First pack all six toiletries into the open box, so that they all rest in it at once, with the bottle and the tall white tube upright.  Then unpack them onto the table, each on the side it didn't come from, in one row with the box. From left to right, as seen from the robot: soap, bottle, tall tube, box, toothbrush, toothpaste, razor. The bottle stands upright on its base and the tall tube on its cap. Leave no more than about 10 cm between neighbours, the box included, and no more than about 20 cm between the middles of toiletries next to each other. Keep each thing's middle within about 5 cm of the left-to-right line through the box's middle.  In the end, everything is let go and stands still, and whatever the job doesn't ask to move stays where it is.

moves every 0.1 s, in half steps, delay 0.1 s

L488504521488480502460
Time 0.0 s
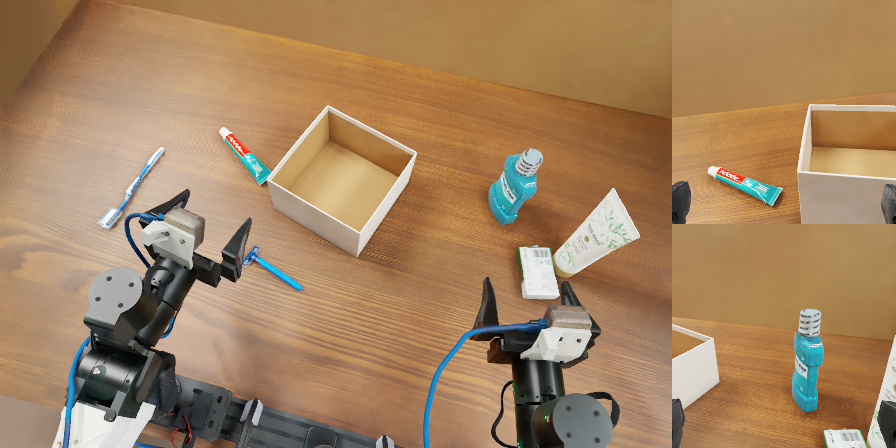C564 R559652306511507599599494490097 L456653335542503591591505458098

L478510541477460506460
L477506558470446504476
L473484566473438502494
L480476574472432497500
L488476580472430490500
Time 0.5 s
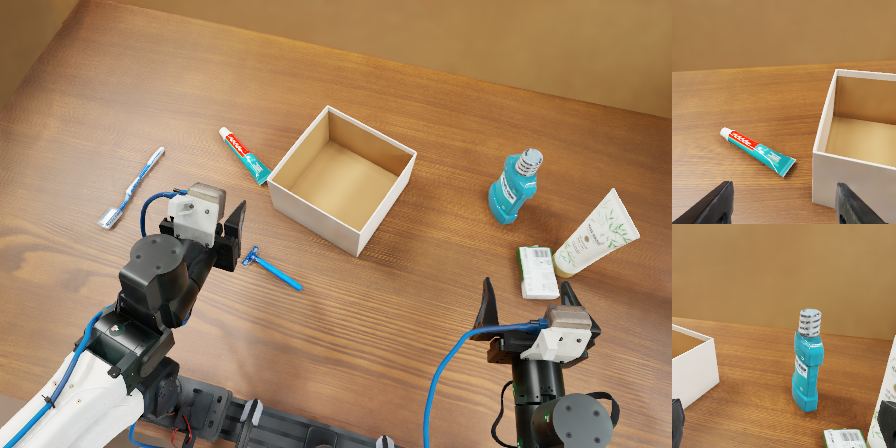C564 R559652306511507599599494490097 L458659346517531593598503481053

L492478593467424483500
L493486601463420476500
L509494606460422469500
L525500610460424460500
L523508610459422457500
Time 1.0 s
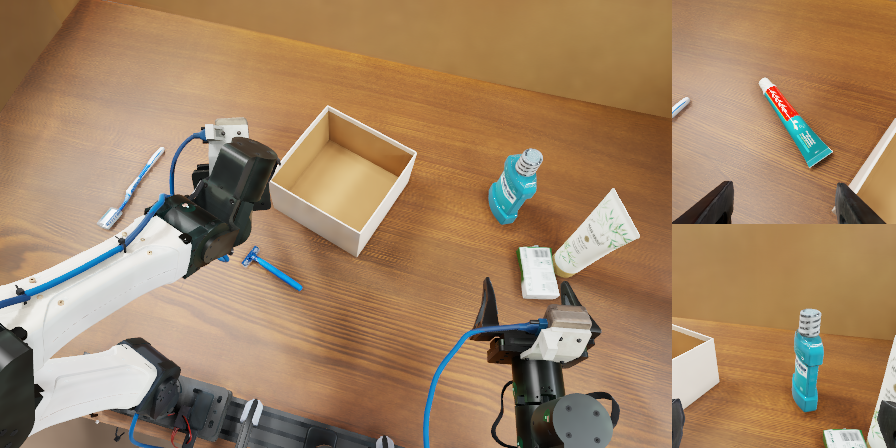C564 R559652306511507599599494490097 L460665363482564575598504520053

L523516608457422453500
L519530597461428456500
L518540587462436462500
L510540551479462475500
L504532526496484489500
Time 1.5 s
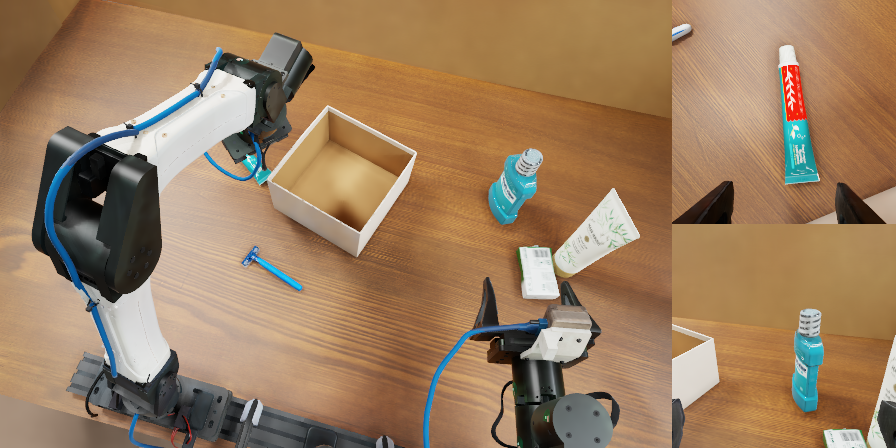C564 R559652306511507599599494490097 L460673379470588537581503559053

L501512508503496497500
L497508503
L496506501
L496504501
L496504501
L496504501
L496504501
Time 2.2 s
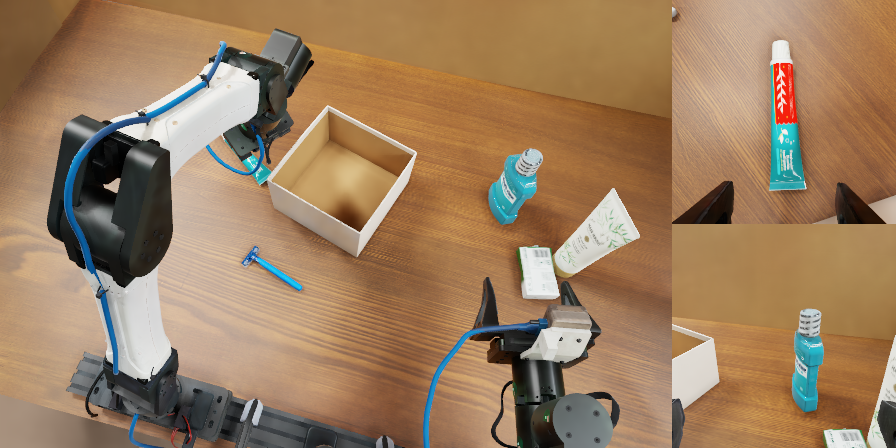C564 R559652306511507599599494490097 L461675380471588538580501560053

L496502501
L496502501
L496502501
L496502501
hold
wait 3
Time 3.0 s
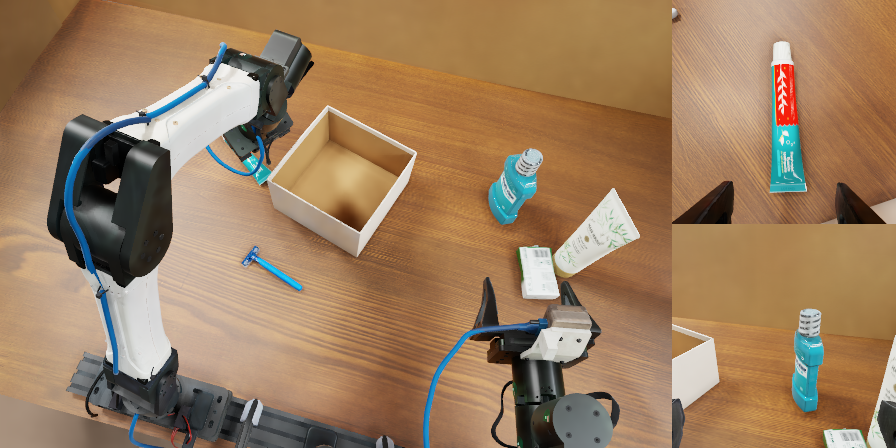C564 R559652306511507599599494490097 L461675380471588538580501560053

L487524511496500499500
L473546521491500497500
L455582536490498501500
L450604541491498505500
L469600529494502506500
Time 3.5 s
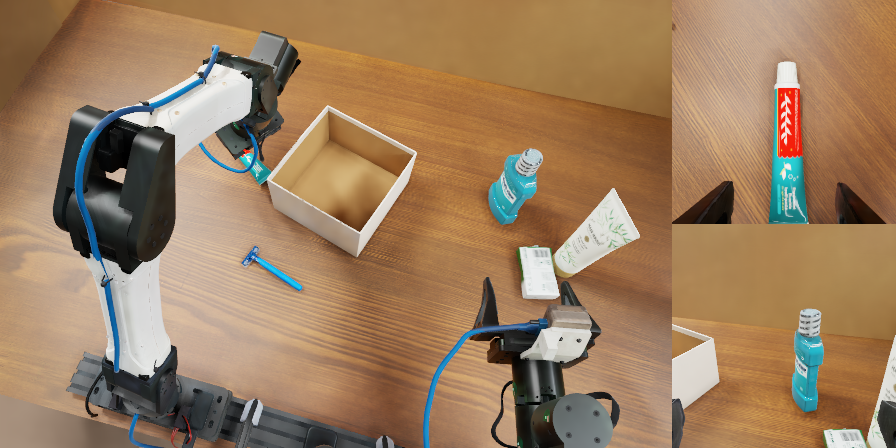C564 R559652306511507599599494490097 L454685387469587537577500564053

L488584514496506508500
L497554511497506505500
L494538513499506503500
L497526511499504498500
L501520508499502496500
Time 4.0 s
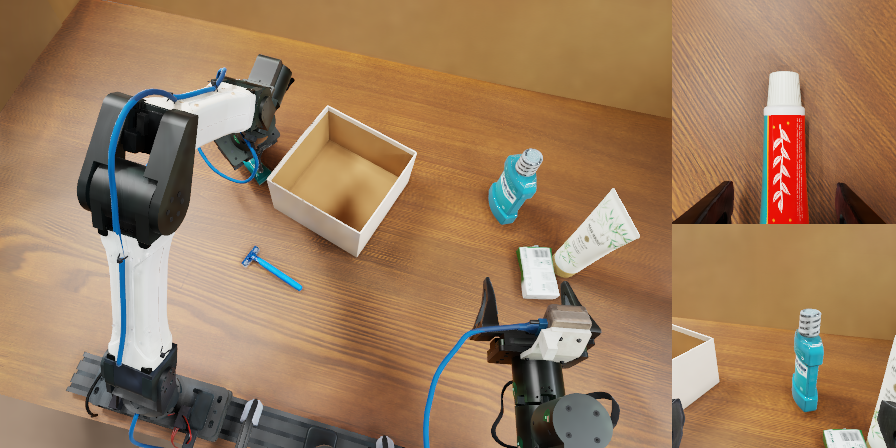C564 R559652306511507599599494490097 L452698391467587538577501564053

L503514503
L504510501
L505506503
L505504503
L505504503
L505504503
L505502503
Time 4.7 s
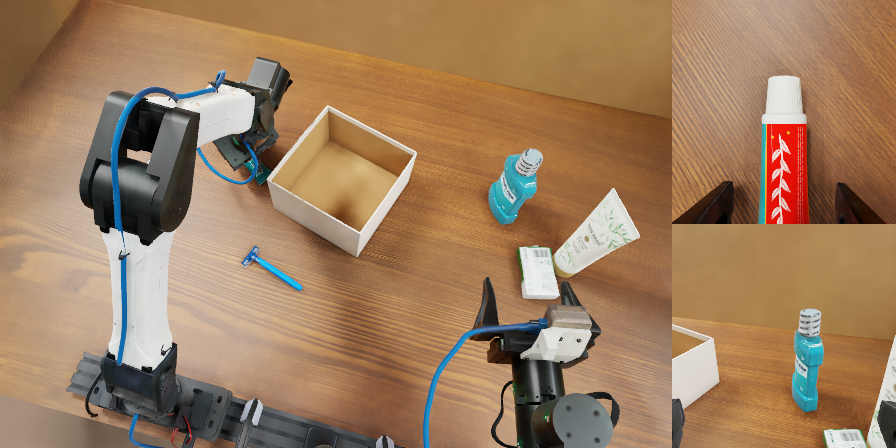C564 R559652306511507599599494490097 L452699391468587537577502564053

L505500503
L504498505
L504496505
L501496504
L502494506
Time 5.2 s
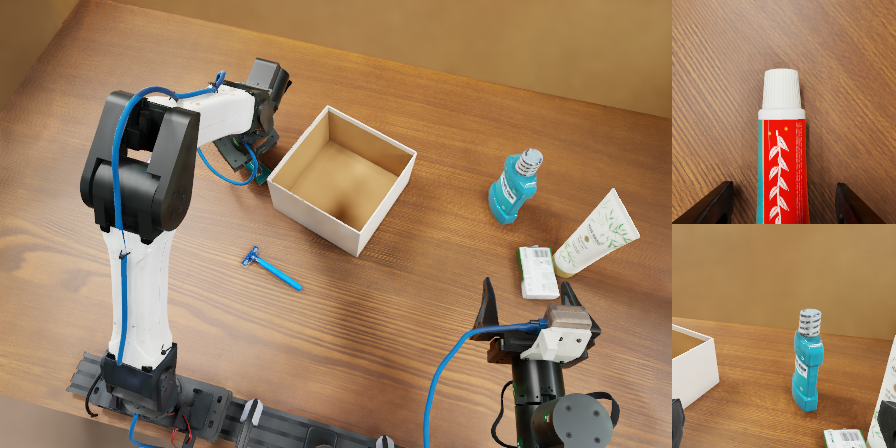C564 R559652306511507599599494490097 L453700391469588536578502563053

L502494506
L502494506
L501496502
hold
hold
L500498500500500500460
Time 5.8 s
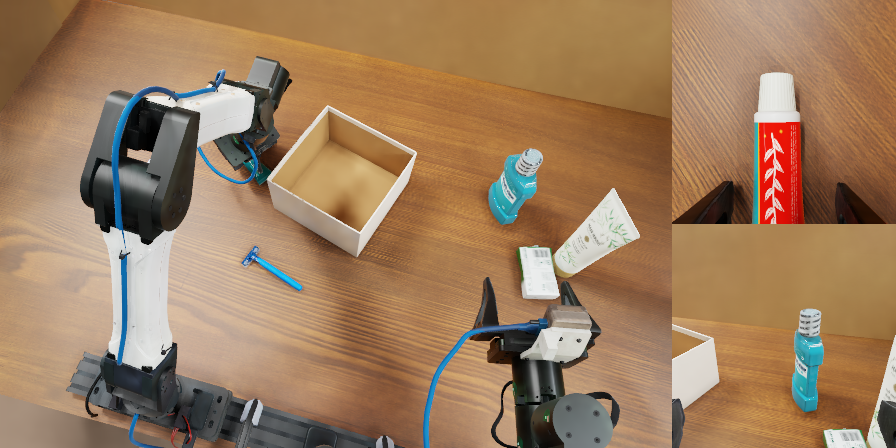C564 R559652306511507599599494490097 L453699391469588537578501563053

L500498500500498500460
L500498500500498500477
L500498500500500500487
L500498500500500500487
L499500498500500500487
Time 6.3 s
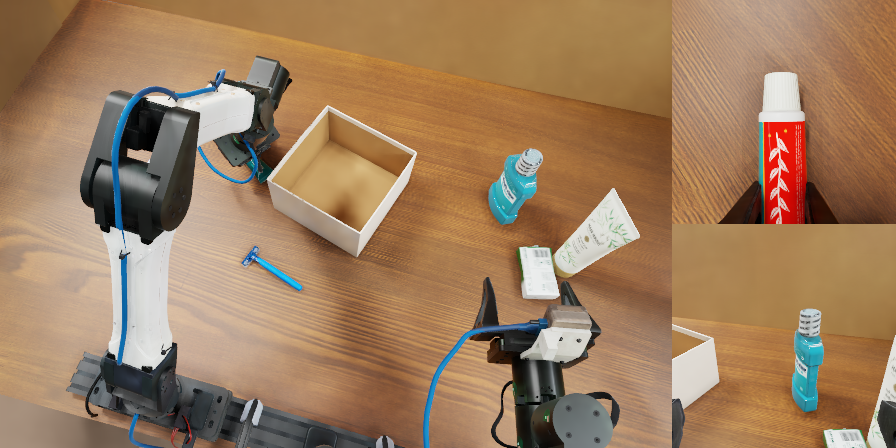C564 R559652306511507599599494490097 L453699391469588537578501563022

L507456515507500496490
L514414531514500491490
L516388535517498486490
L512372532517494480490
L518352515510490474490
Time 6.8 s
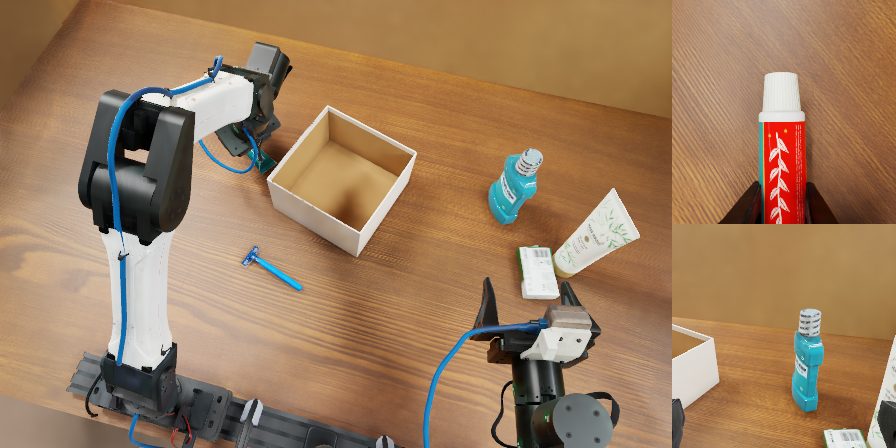C564 R559652306511507599599494490097 L454690394472589537578499563022

L529340505505488469490
L543346490508480474490
L554360478514474479490
L581388451517470486490
L614408429520470491490
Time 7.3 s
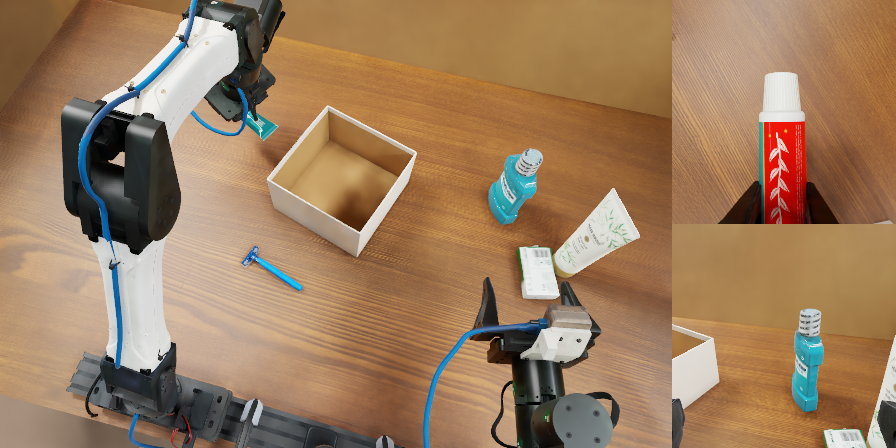C564 R559652306511507599599494490097 L459666390476592531568493573022

L632442419518472498490
L630466420518470503490
L623478424520470504490
L621492425519472506490
L595510436513476506490
